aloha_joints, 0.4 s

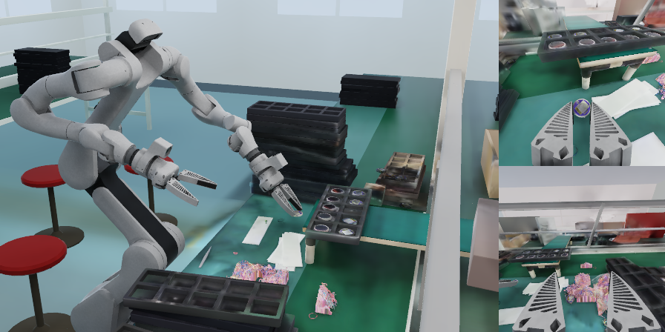R joints -127 3 7 -164 5 -18 5, 345 -258 274, 94 -1 -35, -1 -100 -1, 119. L joints 52 49 27 -126 -68 41 42, 518 149 72, 70 -16 -70, -23 -97 -1, 41. Camera 974 -1609 903, -32 88 -34, 94 34 0
[0.913, 0.854, 0.478, -2.193, -1.192, 0.714, 0.732, 0.35, -2.217, 0.053, 0.127, -2.865, 0.091, -0.306, 0.081, 0.99]

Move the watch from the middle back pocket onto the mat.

[0.962, 0.785, 0.485, -2.131, -1.106, 0.681, 0.715, 0.29, -2.217, 0.053, 0.127, -2.865, 0.091, -0.306, 0.081, 0.99]
